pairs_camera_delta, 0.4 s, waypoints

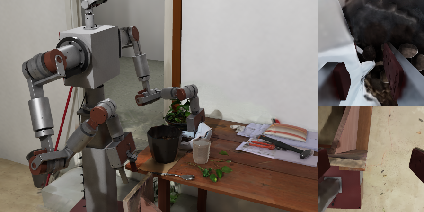R -118 278 1507, 26 93 27, -34 35 -87, 84. L 227 184 2148, 13 92 37, -50 38 -78, 26. Camera 940, 0 -94 -34

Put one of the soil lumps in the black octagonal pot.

R: position x=+0 y=+0 z=+0 rotation rx=+0.0 ry=+0.0 rz=+0.1 | L: position x=+1 y=+8 z=+3 rotation rx=+0.1 ry=+0.0 rz=+0.1 grip=-1
